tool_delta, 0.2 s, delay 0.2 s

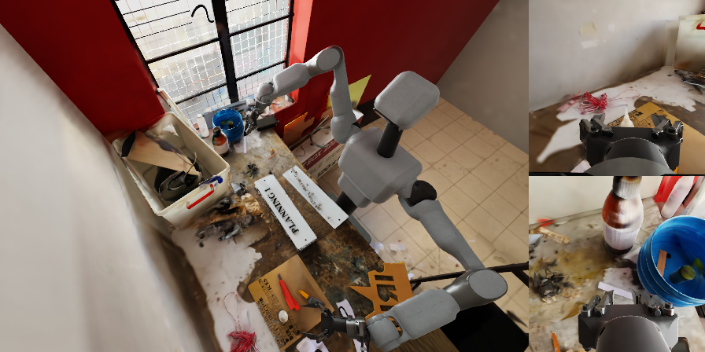R -114 1061 963, -40 91 -10, -39 -7 92, 34. L 145 1044 -26, -90 42 11, 12 0 99, 88. Camera 1193, 0 86 52, 100 0 0

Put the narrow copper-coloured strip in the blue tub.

R389365515518483465501 L500500500500500500501
